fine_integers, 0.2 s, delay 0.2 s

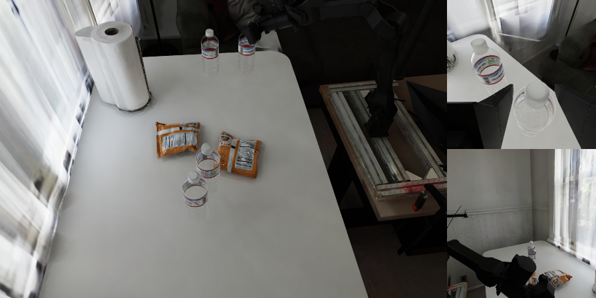R 399 -360 195, 63 -57 -53, -67 -74 0, 50. Camera 597 693 848, -6 -62 -78, -99 10 0
39853,-36024,19536,23116,-8907,12802,5007

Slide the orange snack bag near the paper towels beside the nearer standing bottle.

39661,-35891,19148,23187,-8953,12693,5387
